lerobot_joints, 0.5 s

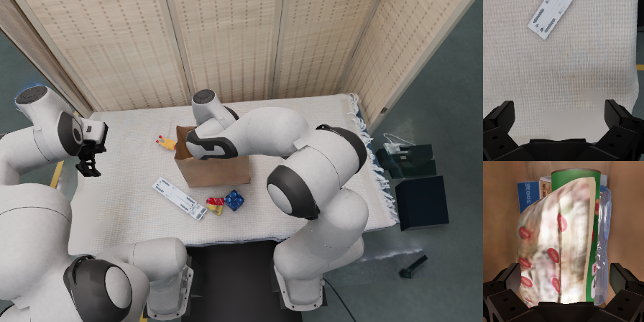R joints 12 7 22 -128 -4 135 82, 443 52 177, 0 -1 -100, -100 -1 0, 85. L joints 8 -35 17 -144 10 109 65, 327 420 341, 0 0 -100, -100 2 0, 85. Camera -122 -35 1132, 47 -2 -88, -6 -100 -1
{"right_j1.pos": 12.4, "right_j2.pos": 7.4, "right_j3.pos": 22.2, "right_j4.pos": -128.4, "right_j5.pos": -4.4, "right_j6.pos": 135.1, "right_j7.pos": 82.0, "right_grip.pos": 100, "left_j1.pos": 7.8, "left_j2.pos": -35.4, "left_j3.pos": 17.0, "left_j4.pos": -143.8, "left_j5.pos": 10.0, "left_j6.pos": 108.8, "left_j7.pos": 64.7, "left_grip.pos": 100}

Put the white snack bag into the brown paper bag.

{"right_j1.pos": 11.4, "right_j2.pos": -4.5, "right_j3.pos": 19.7, "right_j4.pos": -120.6, "right_j5.pos": 1.4, "right_j6.pos": 114.3, "right_j7.pos": 69.8, "right_grip.pos": 99, "left_j1.pos": 7.8, "left_j2.pos": -35.4, "left_j3.pos": 17.0, "left_j4.pos": -143.8, "left_j5.pos": 10.0, "left_j6.pos": 108.8, "left_j7.pos": 64.7, "left_grip.pos": 100}
